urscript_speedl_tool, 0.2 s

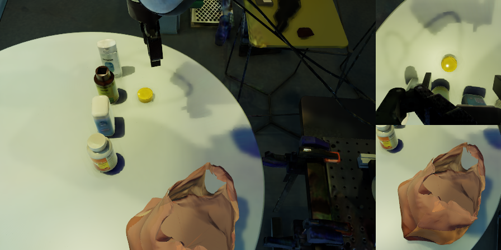R -79 646 615, 1 100 0, 23 -1 -97, 81. Camera 815, 0 84 54, 100 0 0

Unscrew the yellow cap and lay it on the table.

speedl(in_tool([0.024, 0.004, -0.096, 0.02, -0.01, 0.02]), a=5)
rq_move(1)
